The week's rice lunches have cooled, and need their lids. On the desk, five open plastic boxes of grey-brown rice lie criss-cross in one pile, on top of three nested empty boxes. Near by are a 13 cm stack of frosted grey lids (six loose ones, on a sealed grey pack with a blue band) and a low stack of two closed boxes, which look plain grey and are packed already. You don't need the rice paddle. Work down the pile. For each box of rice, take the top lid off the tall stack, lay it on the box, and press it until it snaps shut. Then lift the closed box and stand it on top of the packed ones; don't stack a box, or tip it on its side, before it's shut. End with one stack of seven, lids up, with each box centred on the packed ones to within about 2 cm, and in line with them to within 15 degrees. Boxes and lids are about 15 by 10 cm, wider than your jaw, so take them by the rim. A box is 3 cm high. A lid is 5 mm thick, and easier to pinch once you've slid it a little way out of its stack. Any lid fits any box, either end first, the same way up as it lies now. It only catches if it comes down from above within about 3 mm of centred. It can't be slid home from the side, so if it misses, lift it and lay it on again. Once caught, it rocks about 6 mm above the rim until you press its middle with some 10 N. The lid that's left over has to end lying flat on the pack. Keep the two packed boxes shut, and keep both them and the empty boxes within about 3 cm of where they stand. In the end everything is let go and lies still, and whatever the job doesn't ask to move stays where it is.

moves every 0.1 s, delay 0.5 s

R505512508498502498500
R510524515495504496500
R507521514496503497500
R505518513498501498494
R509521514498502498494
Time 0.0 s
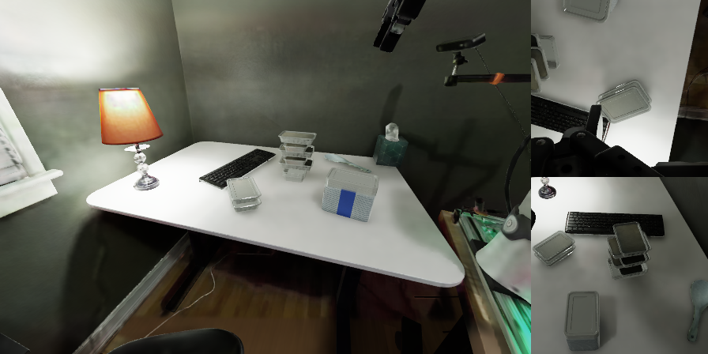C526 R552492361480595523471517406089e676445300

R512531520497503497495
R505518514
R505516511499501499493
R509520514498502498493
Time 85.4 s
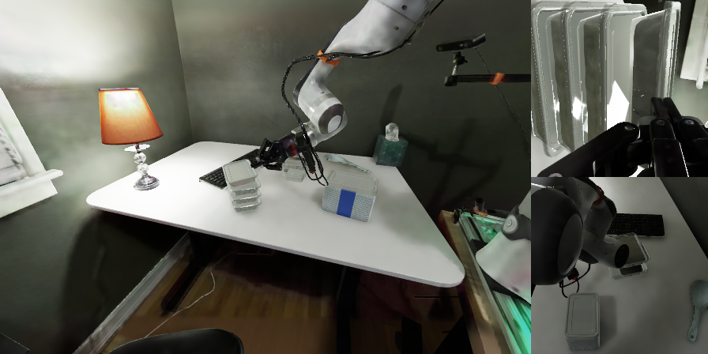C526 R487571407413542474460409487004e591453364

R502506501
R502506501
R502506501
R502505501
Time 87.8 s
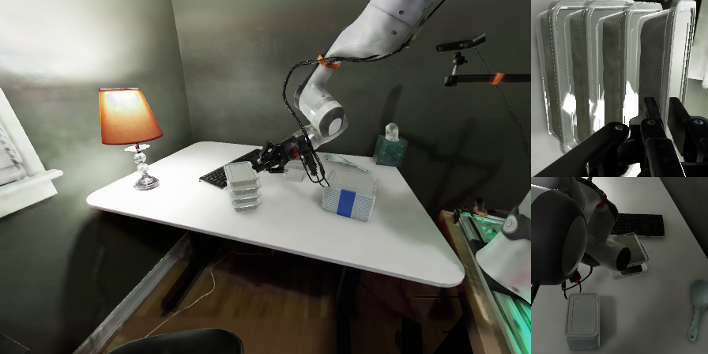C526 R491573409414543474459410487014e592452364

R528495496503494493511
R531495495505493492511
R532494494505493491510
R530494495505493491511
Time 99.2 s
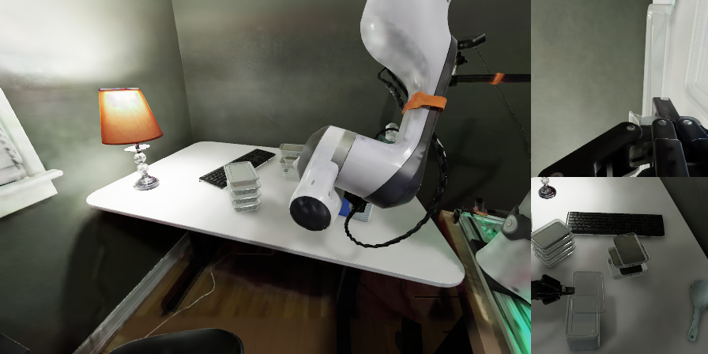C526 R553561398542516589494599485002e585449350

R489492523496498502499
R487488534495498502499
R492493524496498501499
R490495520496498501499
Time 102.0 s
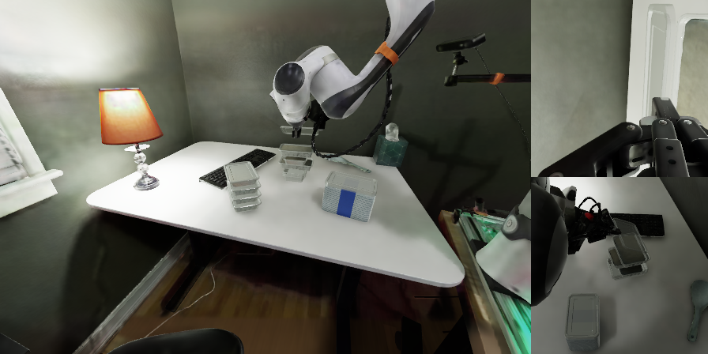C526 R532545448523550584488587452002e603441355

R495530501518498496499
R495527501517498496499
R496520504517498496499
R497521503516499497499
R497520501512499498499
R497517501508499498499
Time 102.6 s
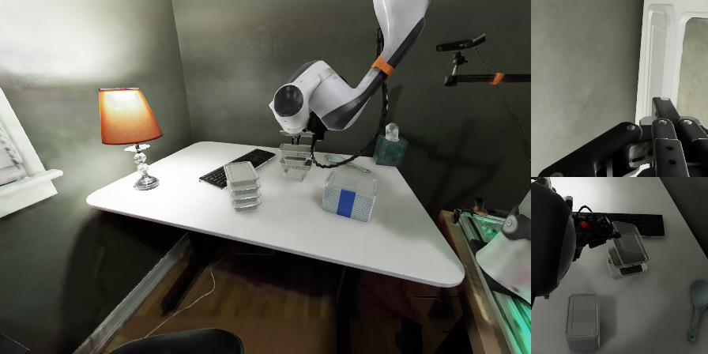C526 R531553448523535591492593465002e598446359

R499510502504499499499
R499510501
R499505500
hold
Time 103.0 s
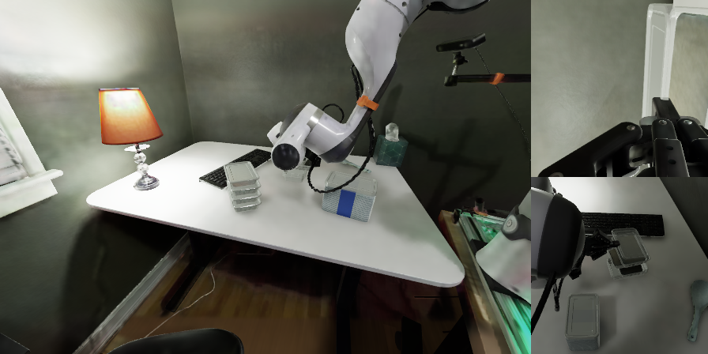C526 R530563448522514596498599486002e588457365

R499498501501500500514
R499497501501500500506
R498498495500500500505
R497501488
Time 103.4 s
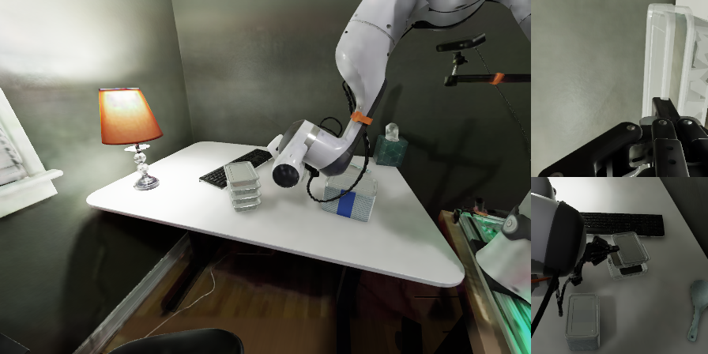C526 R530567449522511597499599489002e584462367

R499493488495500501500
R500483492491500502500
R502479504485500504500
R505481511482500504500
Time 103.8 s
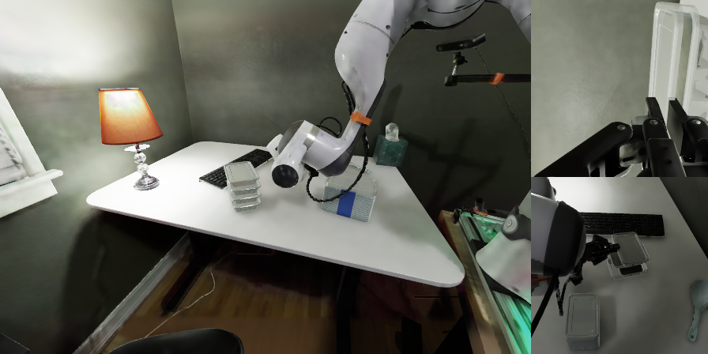C526 R529566449522511597499599490007e584461366

R506490518481500504493
R506493521482500504493
R505501524482500504494
R505505524482500504500
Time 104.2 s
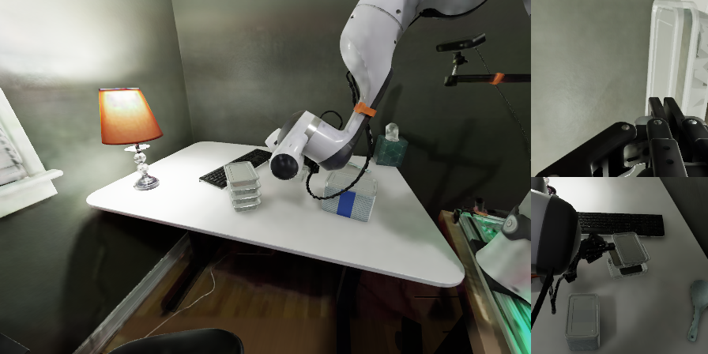C526 R528561446521522595495597478007e589455364

R504511520483500503500
R502513514485500503500
R500514508488500502500
R500511505494500501500
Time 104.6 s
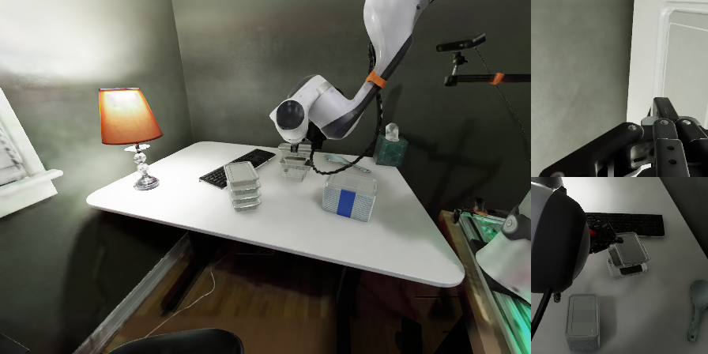C526 R531558455519548586490588454000e600448363

R500509502
R499509499
R499507501
R500504502
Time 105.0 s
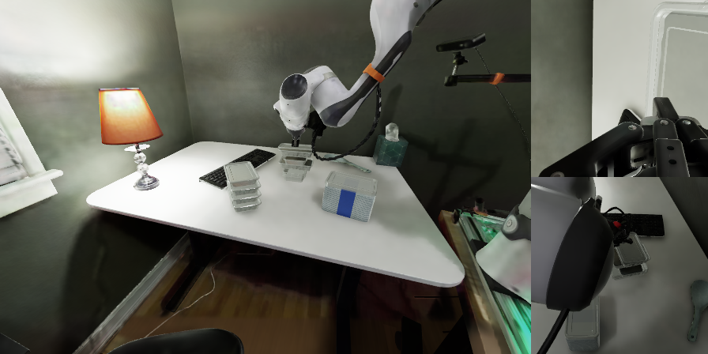C526 R532563462517566574486576436000e604449367

R499505502
R499507501
R499508500
R500506500
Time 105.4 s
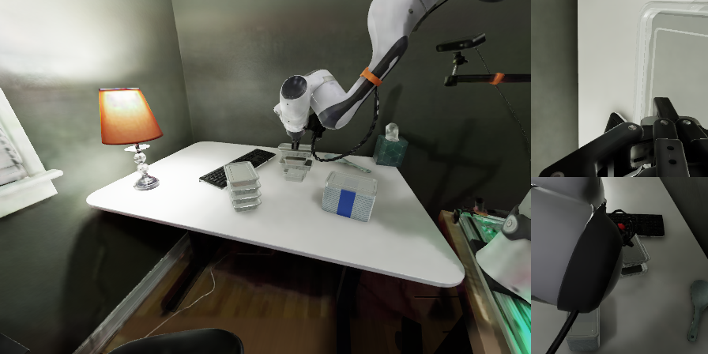C526 R533566462517567573486574435000e604450370

R500503500
hold
hold
hold
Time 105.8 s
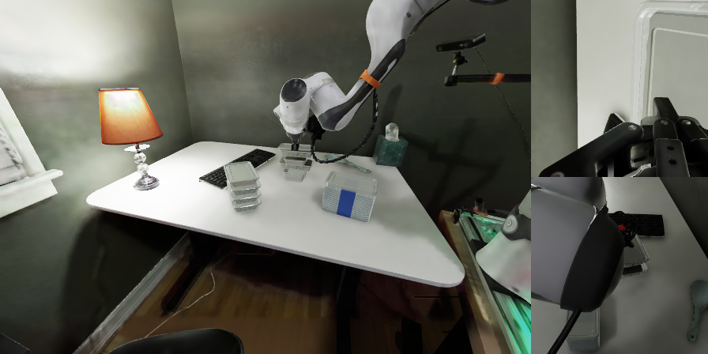C526 R532568462517566573486575435000e603451371

R502493495504494501500
R504485491508489502500
R509484483511487503500
R512485480511487503500
R511493478511487504514
R513495478511487504500
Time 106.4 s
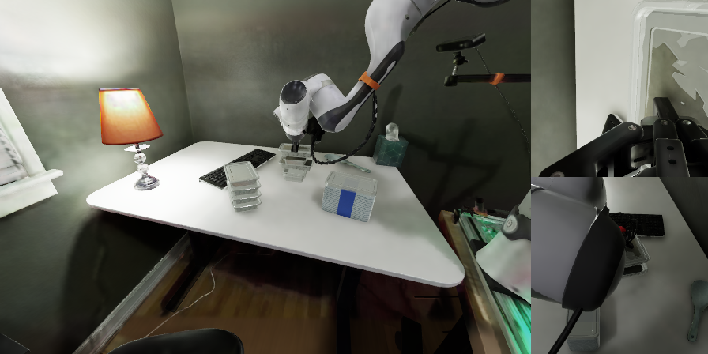C526 R532568462515565574488576436000e604450369

R512497478511488505506
R511498477511488505500
R510500479511488505493
R510501481510488506500
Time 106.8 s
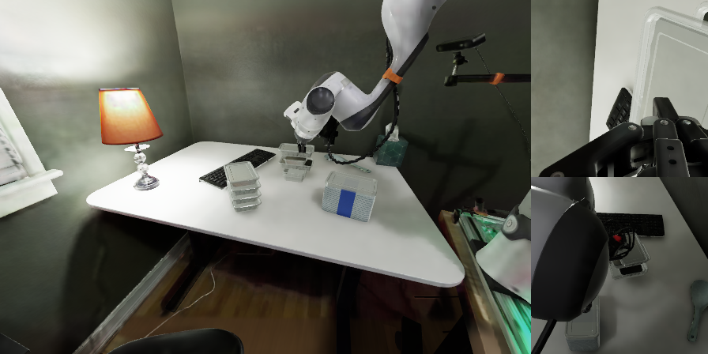C526 R535564455497554584496584446002e607444362

R508503485509488507507
R507505488509488507508
R502508497509489507508
R498510503507491506500
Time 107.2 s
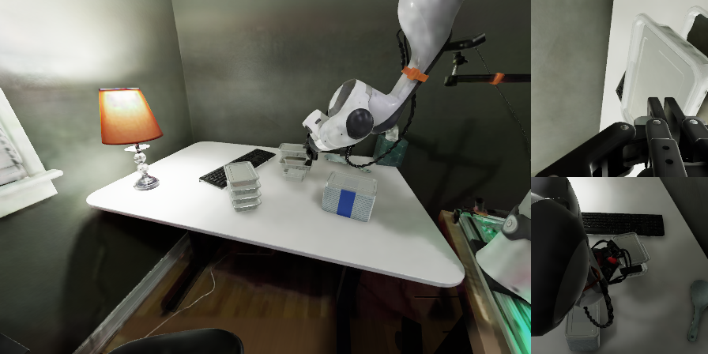C526 R540564445479540589499591459008e609440357

R497507506505494504500
R497501507502497502500
R492496504
R494497506
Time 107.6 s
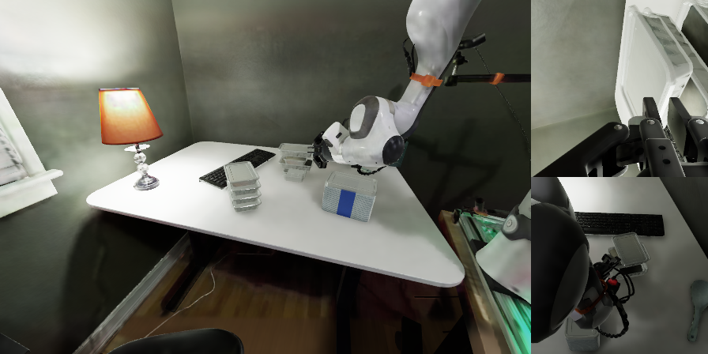C526 R542567440460526588496595470015e609441358

R500500510
R497501508
R495500506
R497499504
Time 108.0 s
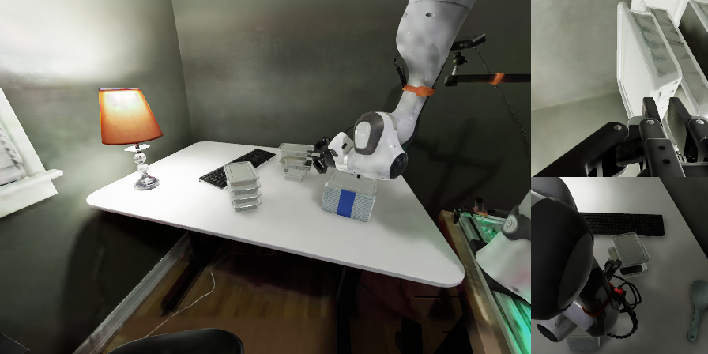C526 R540569442454522586494596473015e603444360

R499498501e503500502
R499498500e505500503
R500498501
R500497501
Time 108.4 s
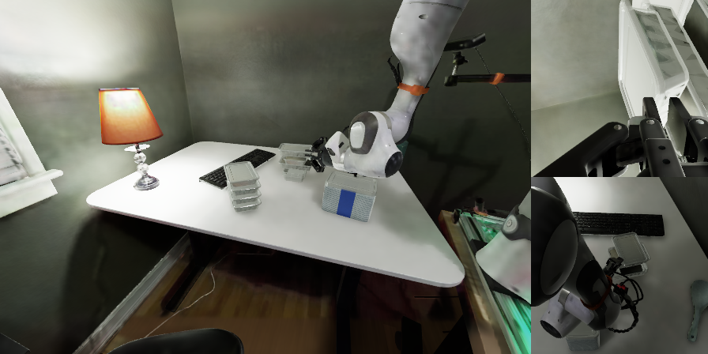C526 R540570445455522587494596473015e600444359

R499498500
R499498500e504500503
R501498501e505500504
hold
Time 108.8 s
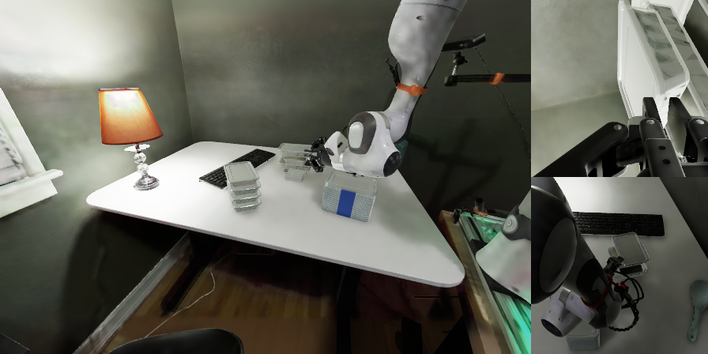C526 R540570445455522587494596473015e599445359

hold
hold
Re504500503
Re504500504
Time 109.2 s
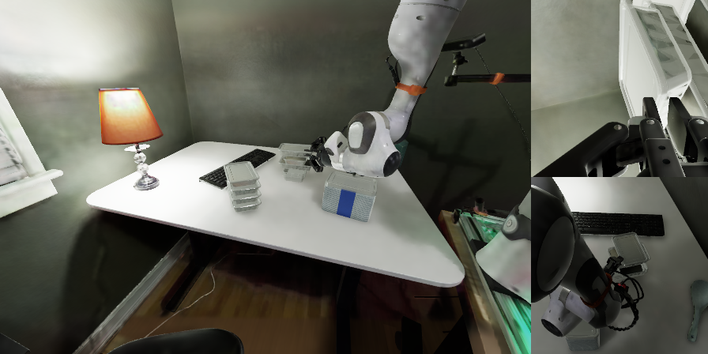C526 R539570446455522587494596473015e599445358

Re504500504
Re503500504
Re504500504
Re504500504
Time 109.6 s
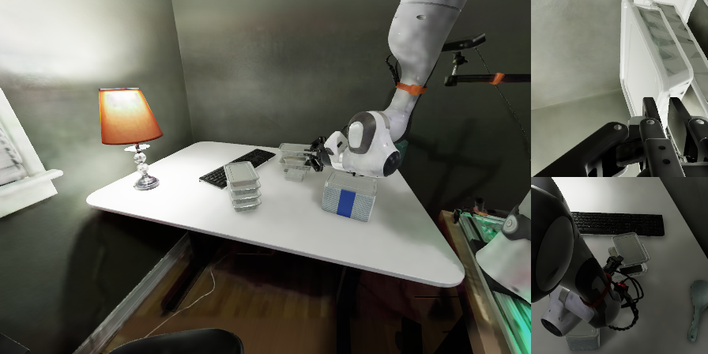C526 R539569445455521587494596473015e599445358

R500500500500500500485
R500500500500500500485
R500500500500500500487
R500500500500500500495
hold
R500499500
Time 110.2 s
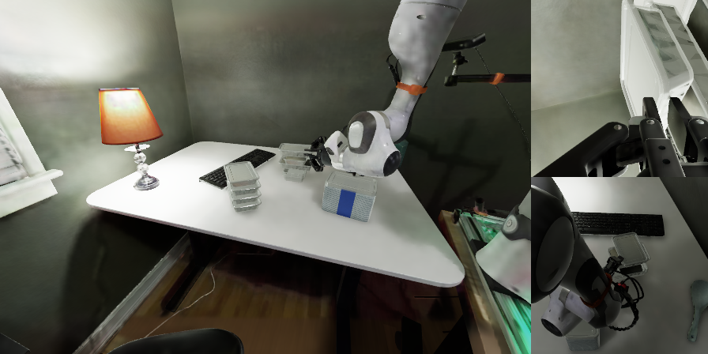C526 R539569445455521587494596473013e599445358

hold
Re495500495
R500491501e499495490
R499483501
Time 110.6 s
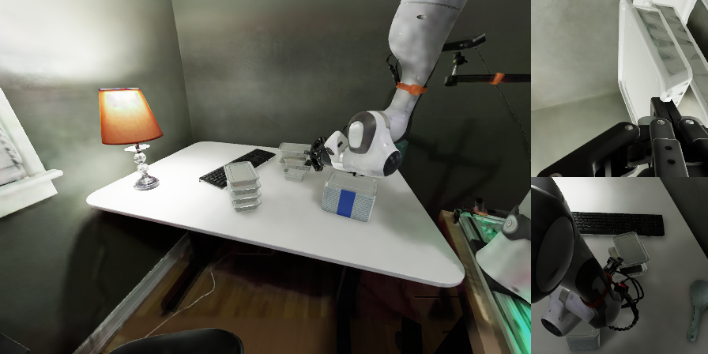C526 R539570445455522587494596473004e599444357

R494474497499507500497
R491473492497513500497
R478477482496515501497
R474482480497513501497
R480487485498512501497
R478488484498511501497
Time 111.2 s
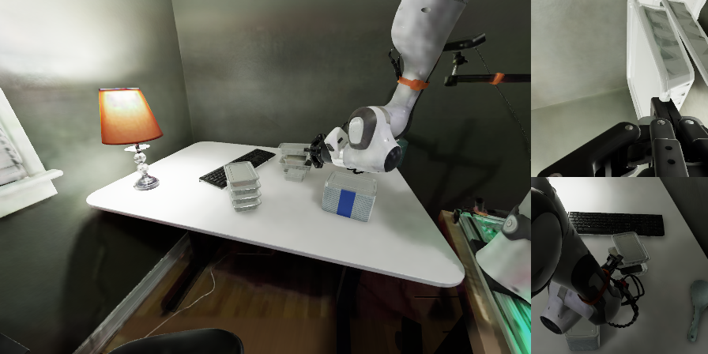C526 R540564446457522588493596472003e600442353

R476487482498511501497
R473487479498511501497
R483492487499507500497
R484494489499507500497
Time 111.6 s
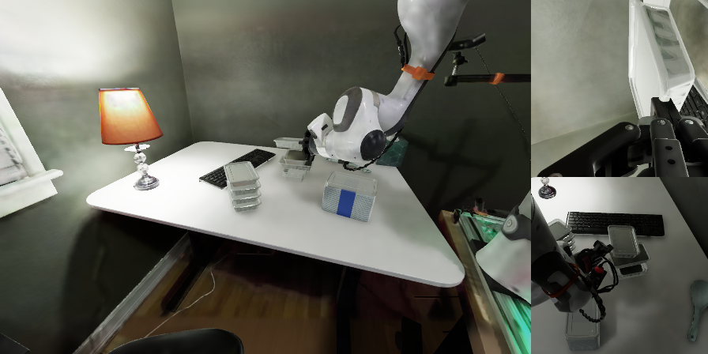C526 R531557438474527593485594469003e601438346

R481494487498509501497
R470489478498510502497
R479493484500506501497
R484496489499507500497
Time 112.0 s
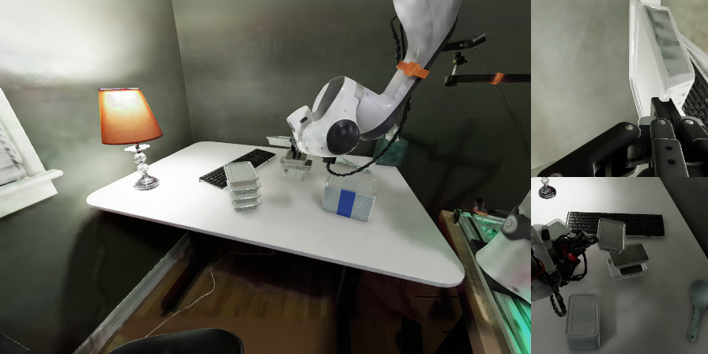C526 R521552430486529595480593468003e598439342

R481495487498509501497
R469490477498511502497
R480494484500507501497
R484498489500507500497
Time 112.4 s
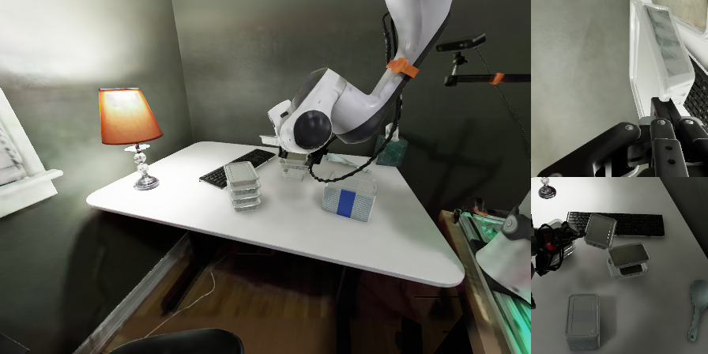C526 R512549422496532595474591468003e593440341

R480496488499508501497
R469492477499511502497
R479495482500507501497
R483498487499507501497
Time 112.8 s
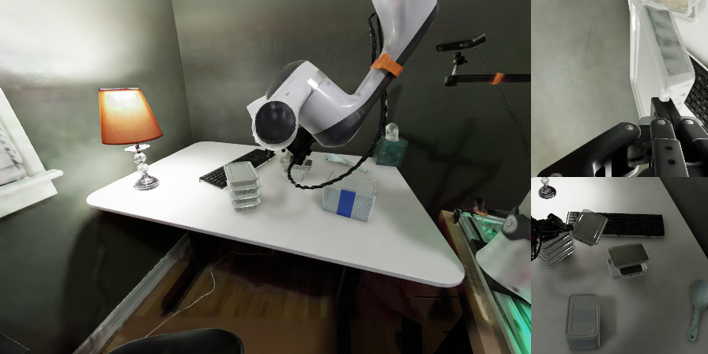C526 R504547415506534594469590469003e588444340

R480498487498509502497
R470495478498512502497
R469498474500513502497
R472501477499513502497
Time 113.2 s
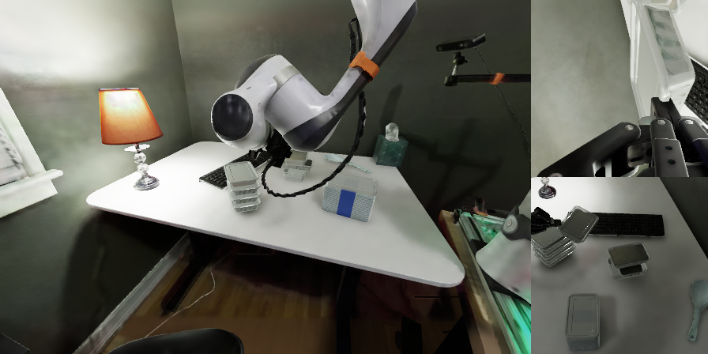C526 R495546408516536592463589472003e580449339

R478500485499510502497
R482505487499512502497
R486511488500514503497
R489518492500510502497
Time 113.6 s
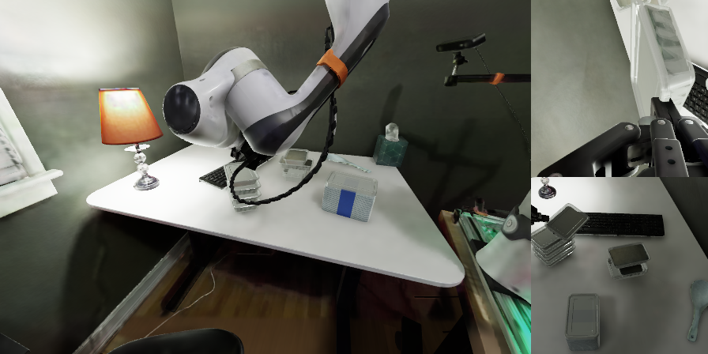C526 R486545400527540588456586475003e572457338

R494519497501503500497
R494516499
R488513498e490520491
R487508497e491517490
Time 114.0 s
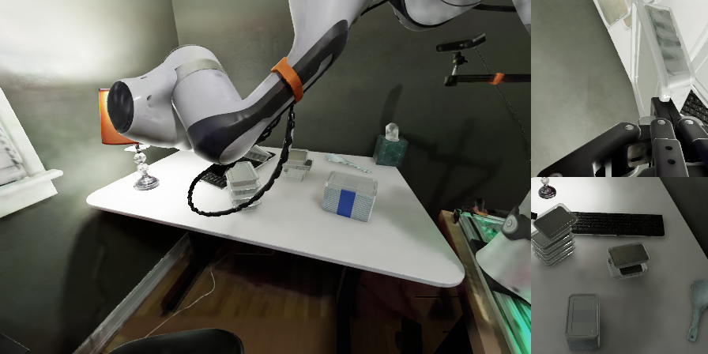C526 R479548394540543581448583482003e562469336

R490509496
R492510497
R492512499
R492512497
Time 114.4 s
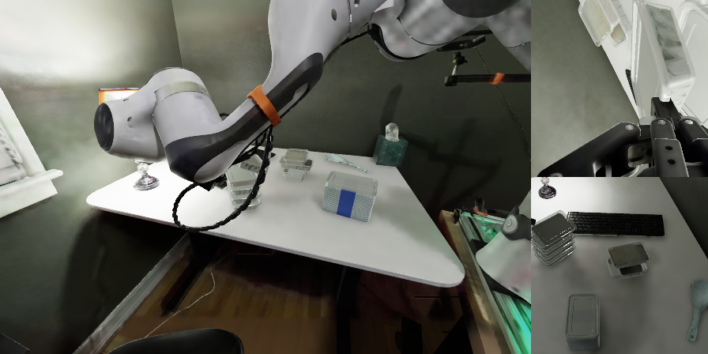C526 R476555393543543580447583483003e557479335

R494510497
R495510498
R495509498
R495510498
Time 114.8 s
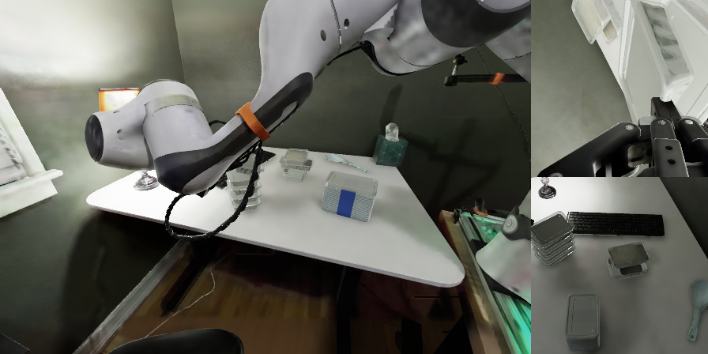C526 R473558392543542580448584484003e554485333

R495510498
R496509498
R497507498
R498505498
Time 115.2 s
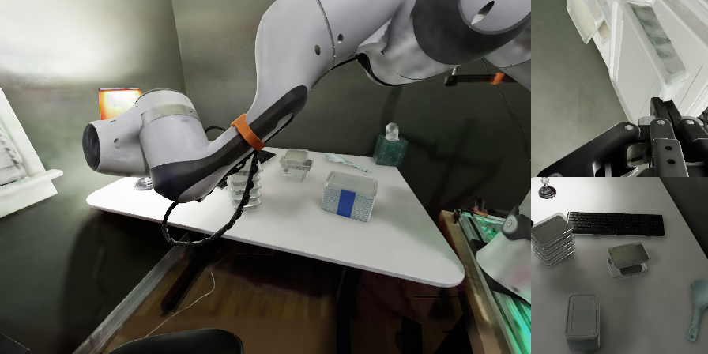C526 R472561392543542580448584484004e553489332

R498504499
R498504499
R498504499
R499503499
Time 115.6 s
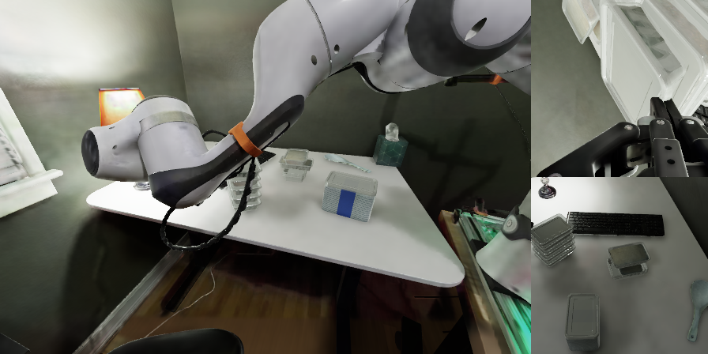C526 R471562392543542580448584484004e552491332

R499503499
R499503499
R499503499499500501514
R500503499499500500511
